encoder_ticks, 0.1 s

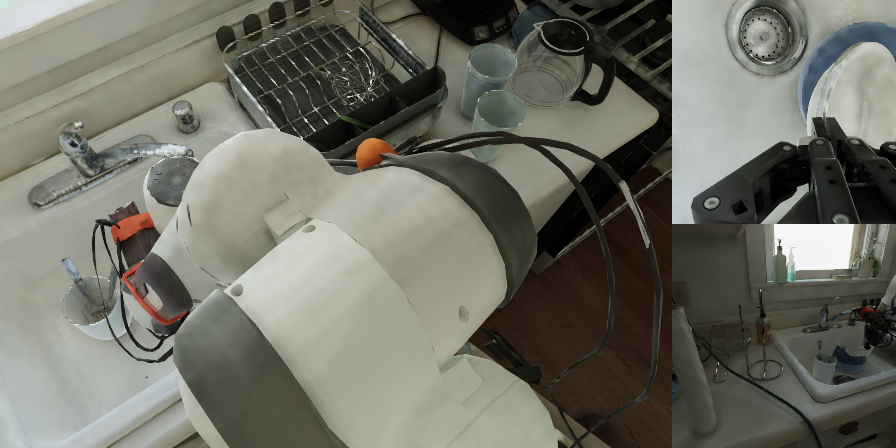R joints -26 14 14 -142 -1 171 104, 536 -92 -3, 27 0 -96, 88 -41 24, 3. Camera 106 34 816, 28 -36 -89, -78 -63 0
1758,2203,2212,430,2036,3994,3237,3

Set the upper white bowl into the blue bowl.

1773,2315,2190,505,2022,4051,3242,0
